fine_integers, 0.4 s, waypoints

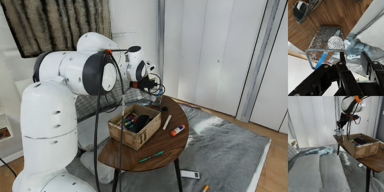R 715 197 155, 44 13 -89, -39 92 -6, 32. Camera -52 -343 590, 72 53 -45, 57 -82 -5
71486,19650,15538,-5510,26050,478,3249

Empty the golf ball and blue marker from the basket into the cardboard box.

78265,22364,13615,-5466,24807,140,2954
